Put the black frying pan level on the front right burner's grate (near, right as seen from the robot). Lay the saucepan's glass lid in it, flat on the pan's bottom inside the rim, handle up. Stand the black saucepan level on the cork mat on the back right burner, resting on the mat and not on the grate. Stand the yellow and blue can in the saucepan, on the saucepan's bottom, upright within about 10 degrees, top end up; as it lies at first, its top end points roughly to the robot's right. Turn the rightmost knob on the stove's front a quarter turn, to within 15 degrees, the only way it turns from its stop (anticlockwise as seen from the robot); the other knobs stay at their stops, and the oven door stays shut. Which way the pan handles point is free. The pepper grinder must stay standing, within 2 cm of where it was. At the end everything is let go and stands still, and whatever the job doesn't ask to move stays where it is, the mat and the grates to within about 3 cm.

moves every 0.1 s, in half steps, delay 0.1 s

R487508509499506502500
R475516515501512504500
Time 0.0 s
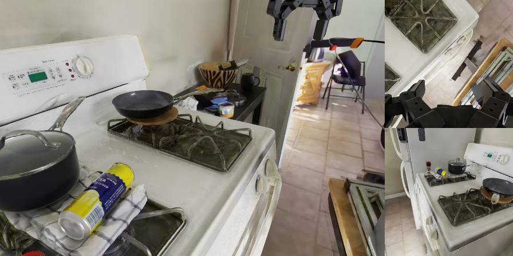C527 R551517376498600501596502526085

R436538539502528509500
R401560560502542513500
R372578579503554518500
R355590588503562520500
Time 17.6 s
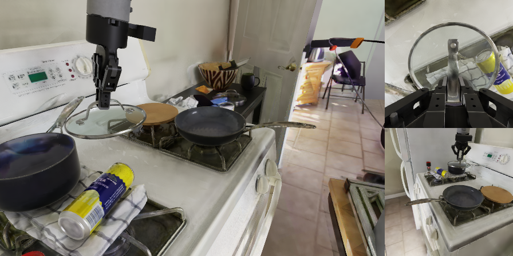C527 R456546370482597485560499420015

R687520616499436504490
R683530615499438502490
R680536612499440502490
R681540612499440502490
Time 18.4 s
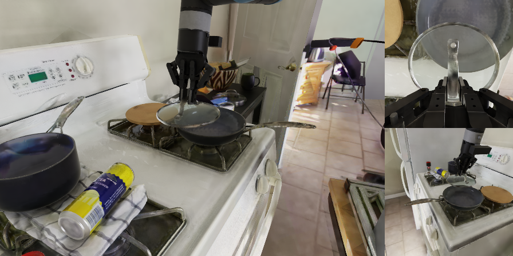C527 R499556397491597477591499459015

R599540561501478502490
R563526540501488502490
R538514526501494502490
R519504514
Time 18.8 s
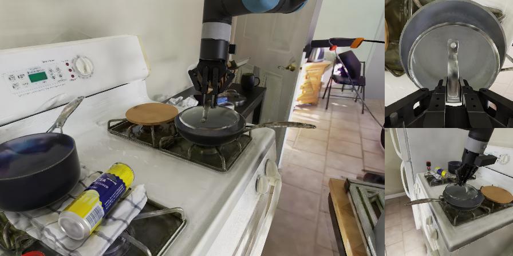C527 R510562403492597476594499467015

R510498509
R505494506
R501492504
R501492504
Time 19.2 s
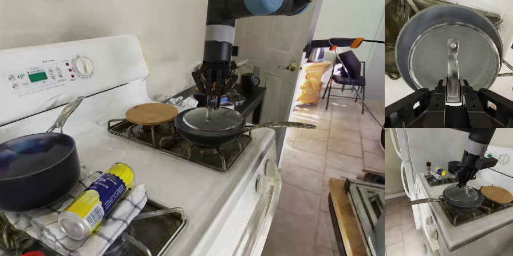C527 R512562404492597476595500468015

R499494502
R499496502
hold
hold
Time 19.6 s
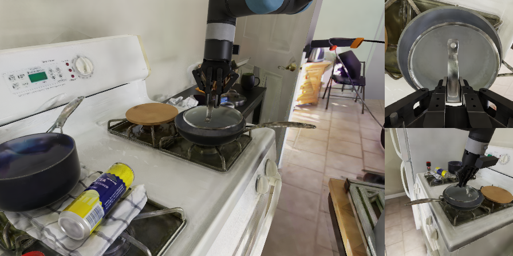C527 R512561405492597477595501467015

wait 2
R496516501
R493532504
R490556505502500499490
R490574505
R493570504
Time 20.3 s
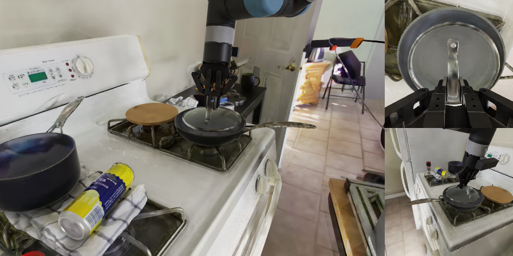C527 R511565405491597478595501467015

R496560501
R498542499
R499528498
R499518496500500500530
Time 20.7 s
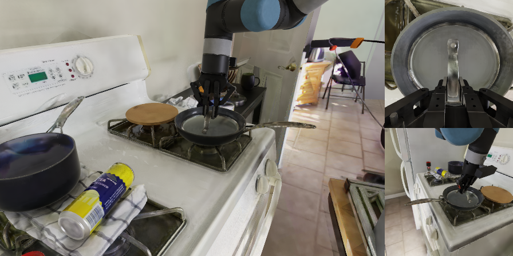C527 R510571406492597479594501467015

R499512496498500499530
R501508496498500499530
R501504498498500499530
R501500498500500500521
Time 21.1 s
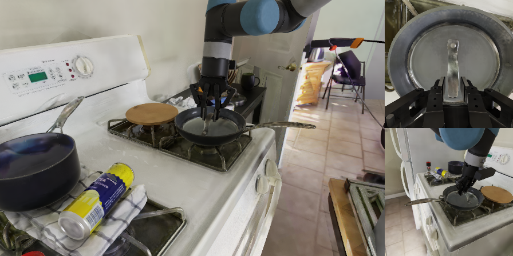C527 R510573406492597478594501467038

R501498498500500500507
hold
hold
hold
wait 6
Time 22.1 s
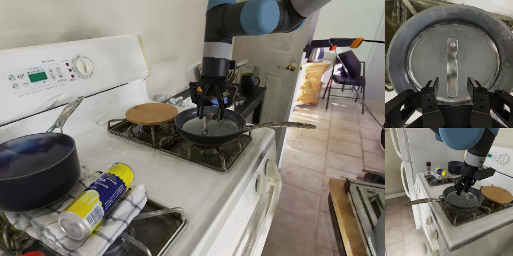C527 R510572405492597478594501467045

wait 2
R501486504
R502470507
R484444499502490501500
R465420492504482501500
R416416460510460503500
R372418431513442506500
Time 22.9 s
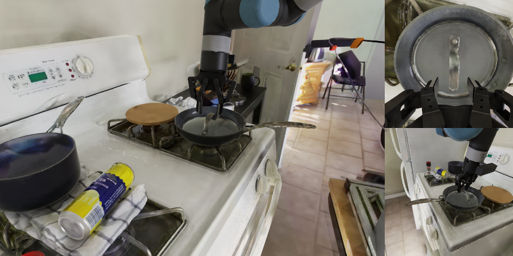C527 R508566405493597479596501472045

R340426406515428506500
R320436390517420507500
R312444381519416508485
R307448378519414508485
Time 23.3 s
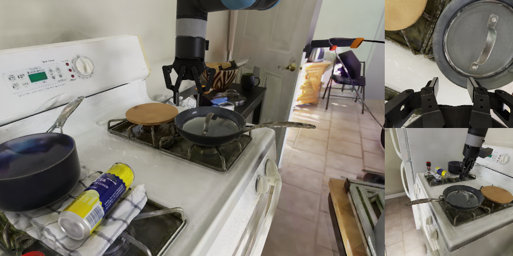C527 R489557394495598483600505501045

R305452375519412508485
R304456375519410508490
R302462374519410508500
R300468372519412508500
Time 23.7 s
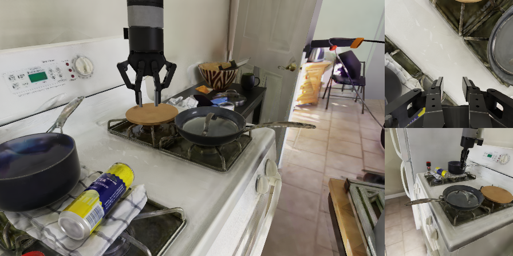C527 R468551381497599489594507533030

R311484379515426506500
R323500387513442504500
R358510408510460503500
R388516429506474502500
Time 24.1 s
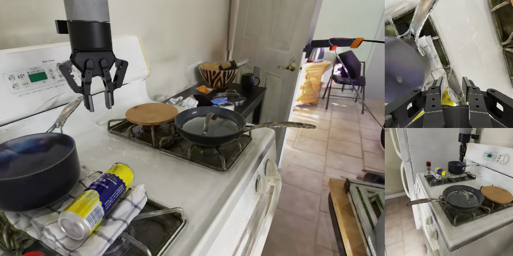C527 R443548365497600495577506563030

R426514453504484501500
R456512472502492501500
R475510486
R487508494
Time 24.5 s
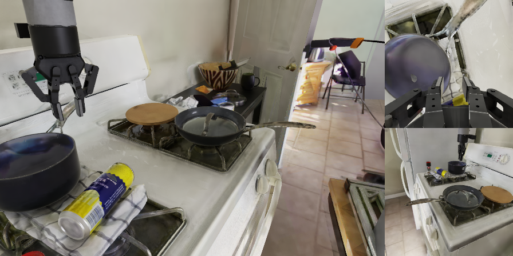C527 R435549359496600496573505568030

R494506498
R496506499
R498504501
hold
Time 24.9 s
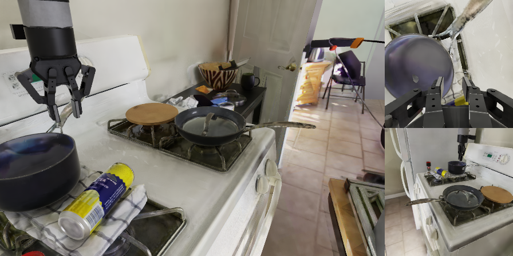C527 R434550359496600496573505568030

hold
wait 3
R502516501
R502530501500498500500
R502562501
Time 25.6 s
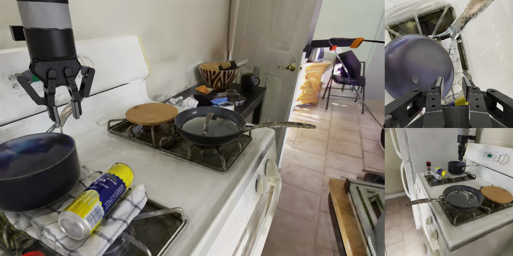C527 R434551359497600496573505568030

R502588501500496500500
R500598500
R500600500
R500582500
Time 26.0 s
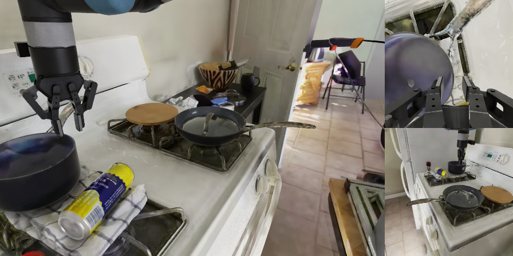C527 R434561359496600496572505569030

R501564498
R501544498
R501528498
R501516498500498500470
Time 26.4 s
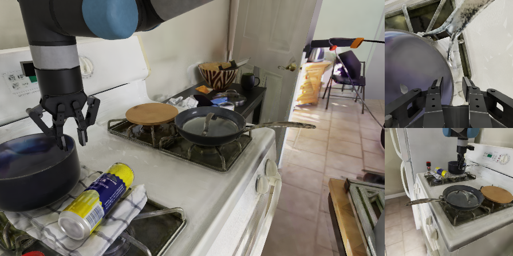C527 R434568359496600496572505569030

R501510498500498500470
R502506499500498500470
R502504499
R502502499500500500484
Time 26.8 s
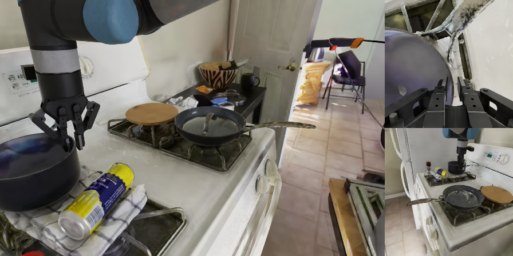C527 R434569359496600496571505570003

hold
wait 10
R505486497500504500496
R508476494500508500496
R526458510500522500496
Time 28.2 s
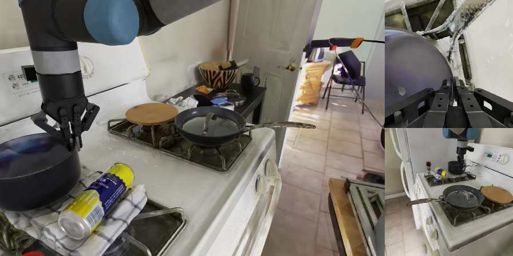C527 R434569359496600496572505569004

R541442529500534500496
R565442576500548500496
R586448617500558500496
R598458654500556500496
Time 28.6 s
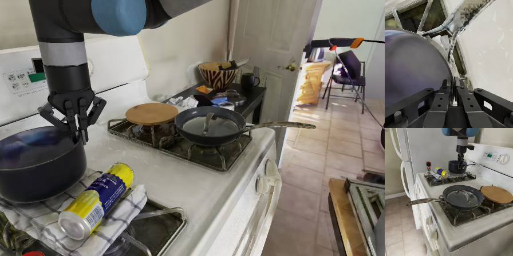C527 R440564364497600497581505558004

R605466679501554502496
R606472697501542502496
R606474705501534502496
R604476711501526502496
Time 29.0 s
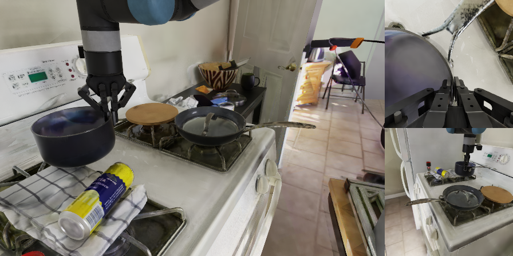C527 R452562385497600497591504541004

R602478712501522502496
R602478712501520502496
R602478712501518502496
R599482707501516502496
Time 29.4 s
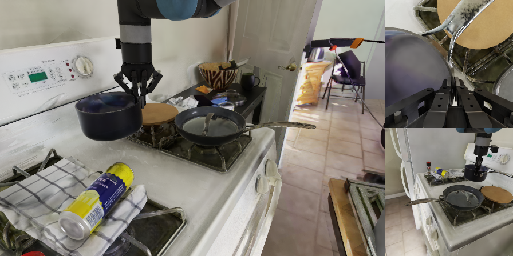C527 R464561410496600498595504532004

R596484702501514502496
R588492689501510502496
R579502676501508502496
R564506644
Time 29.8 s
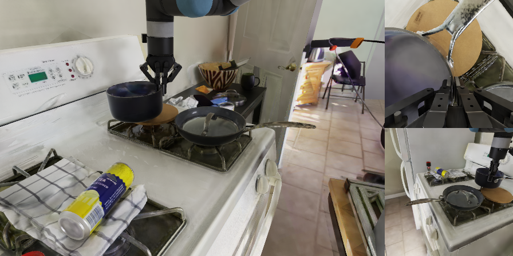C527 R476561433496600498596504527004

R549506615
R532502576
R517498547
R508494528
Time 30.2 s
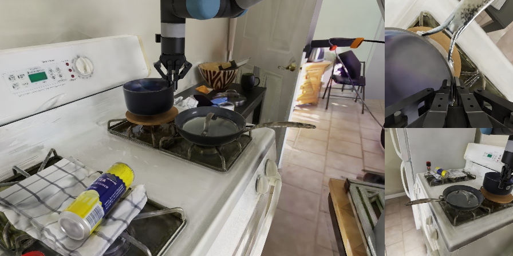C527 R482563445496600498596504526004

R504492516
R499490510
R498490508
R498492506
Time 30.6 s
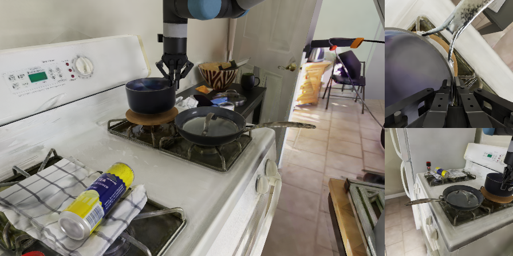C527 R482563447495600499596505526004

R498494501
hold
hold
hold
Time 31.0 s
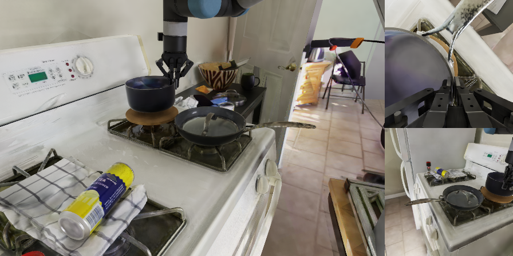C527 R482562448495600499596505526004

hold
R500506494
R499512489
R500524487501500502496
R500534487
R501534490
R500530494
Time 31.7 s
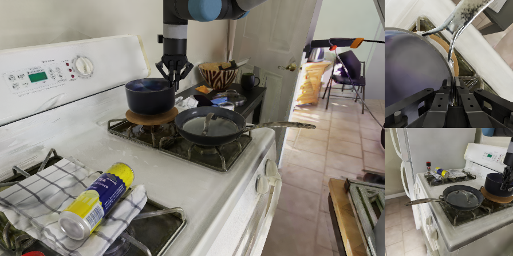C527 R482565446494600499596506526004

R499522496
R499516496
R499510498500500500526
R501508498500500500526
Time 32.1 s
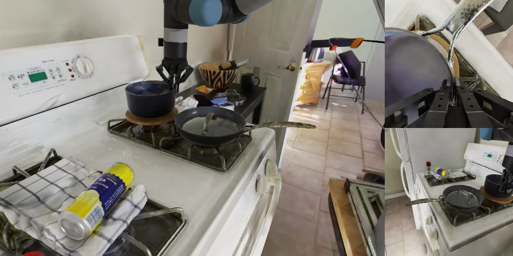C527 R482566446494600499596506526004

R501508498500500500526
R501508498500498500526
R501508496500498500514
R501506496
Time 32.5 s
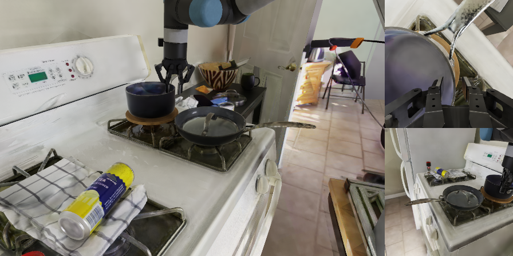C527 R482567446493600500596506526030

R501504498
hold
hold
hold
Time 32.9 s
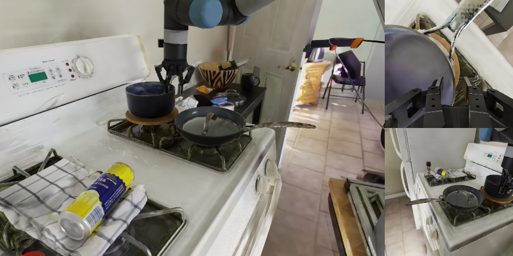C527 R482567446494600499596506527030

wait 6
R502482501
R502466501
R501440484496504499500
R500414466494508500500
R491422418484516499500
R482436371475524499500
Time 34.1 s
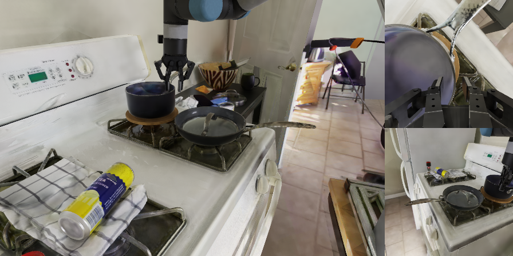C527 R482561443494600497597506525030

R472460329467530499500
R466478298461536499500
R463492280457538498500
R462500270453540496500
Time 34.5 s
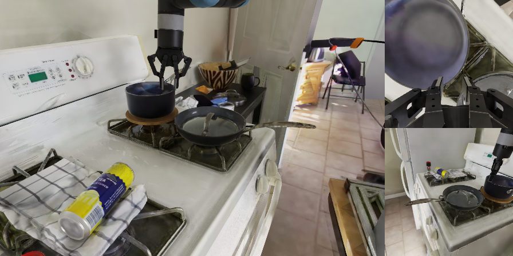C527 R478557423493599484599508511030

R462504272453540496540
R462504276455540497540
R462506276455540497540
R463506274453542496540
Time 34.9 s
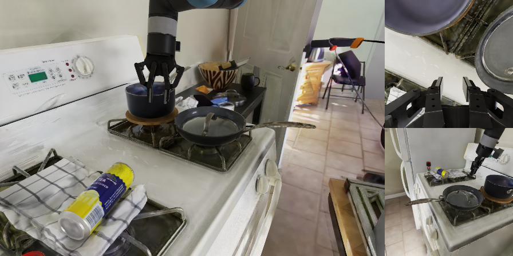C527 R473558396491594467599508493044

R463508274456540495540
R462510276457538496527
R465514289463532497515
R467518302471526498514
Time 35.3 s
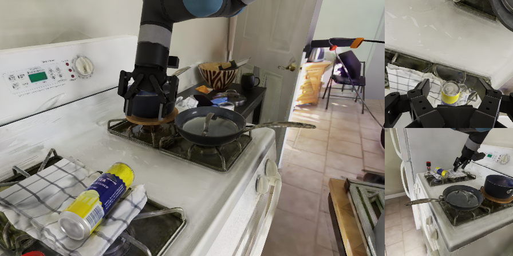C527 R468559369485587452597503476083

R475518338480518498500
R480516371487512500500
R488510413492506500500
R493504448
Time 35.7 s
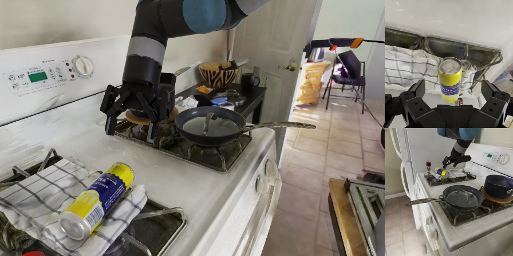C527 R465562351482582446595500468085

R498500472
R500498485
R500498492
R501498496
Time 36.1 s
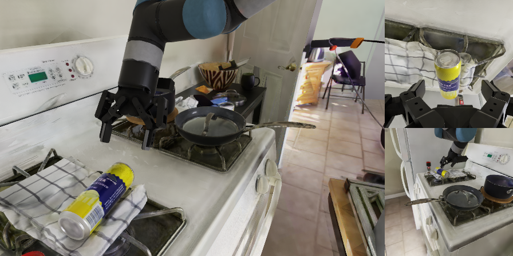C527 R464562347482582445595499468085

hold
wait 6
R492514491
R484528483
R472556462502498501500
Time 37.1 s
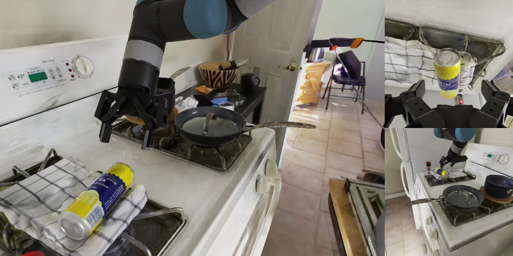C527 R464562347482582445595500468085

R463580447502496501500
R465590442
R470592441
R479578450
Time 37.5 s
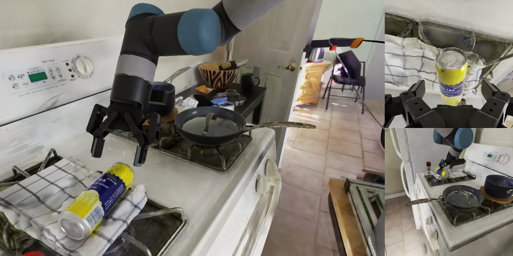C527 R461569342482582446595501469085

R485562460
R492544472
R494528484
R498518491498500499460
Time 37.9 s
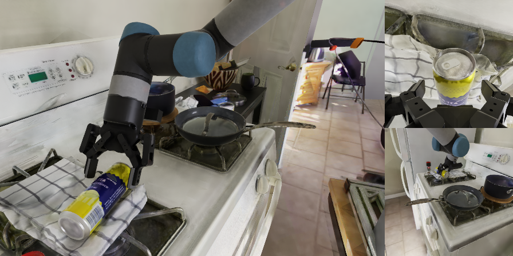C527 R458577337482582446595501470085

R500512494498500499460
R501510496498500499460
R501508496
R502508499499500498460
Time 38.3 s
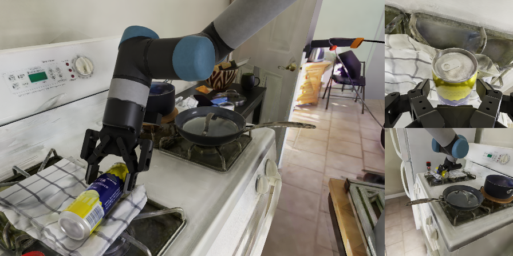C527 R458578336482582446595501469057

R502506499501500498460
R502506499501500498460
R502506499501500498460
R502506499501500498460
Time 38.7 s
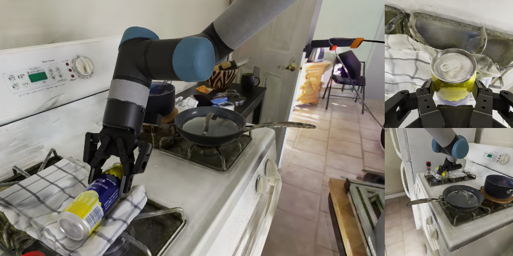C527 R458578336482582446595501469054

R502506501
R502506501
R502506501
R502504501
R502504501
R502504501
R502504501
R502504501
R502504501
R502504501
R502504501
R502504501
R502504501
R502504501
R502504501
R502504501
R502504501
R502490501
R502476501
R504450516508496500490
R501424532516492503490
R501406573538482505490
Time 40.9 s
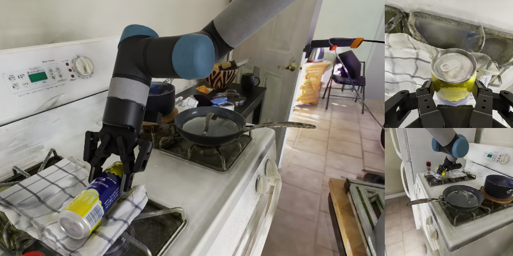C527 R458575336483583446595500470054

R501394609556474508490
R503392638572468511490
R503390657580464513490
R504388670586462513490
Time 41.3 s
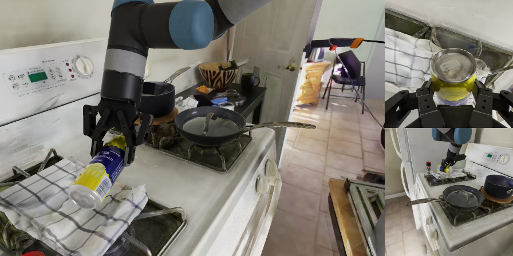C527 R459564349485592465598509482054

R503386678590460514490
R502384684594460515490
R500382688595460516490
R502382684594460515490
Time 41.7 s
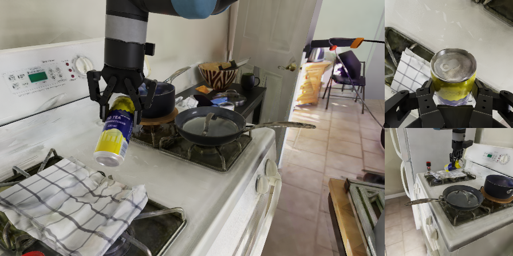C527 R459553370483598498598518504054

R503382680592460515490
R504388683592462515490
R507392688592462515490
R509410695590464514490
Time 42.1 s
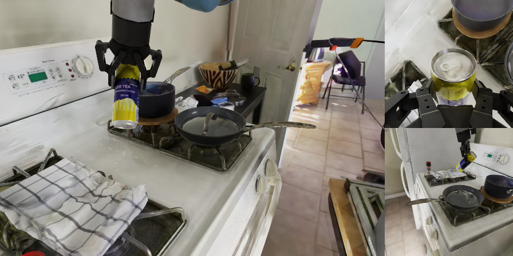C527 R459541391474592530594518527054

R512424700586464513490
R516444707584466512490
R518460714580466511490
R517484703568472510490
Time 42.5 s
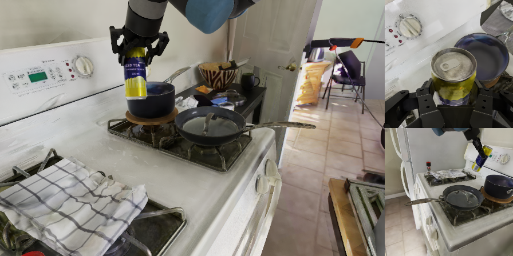C527 R460533415462574555588510547054

R517502689556478508490
R516516651538486505490
R513524617524492503490
R510520578514496502490
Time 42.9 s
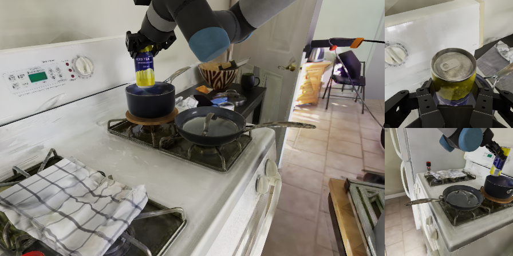C527 R461533436454560566583502556054

R507514548508498500490
R502504528
R502500515
R499496510
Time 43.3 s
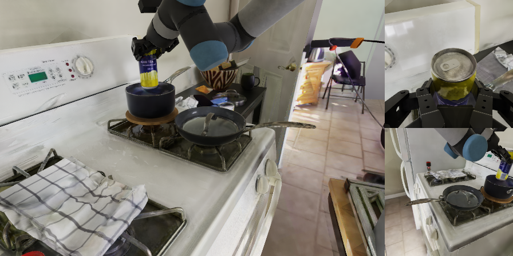C527 R462536441454558567582500557054

R500494506
R500494506
R501494504
R499496502
